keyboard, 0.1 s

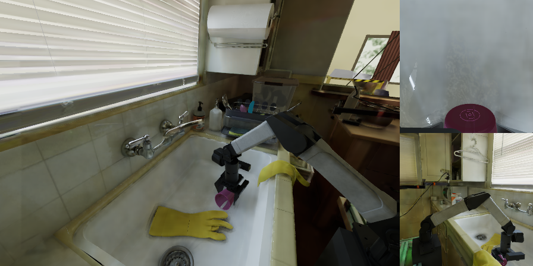R 153 584 532, 15 99 6, 77 -8 -64, 74. Camera 600, 2 43 90, 100 -5 0

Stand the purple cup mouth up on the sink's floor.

> i3 l3 x1
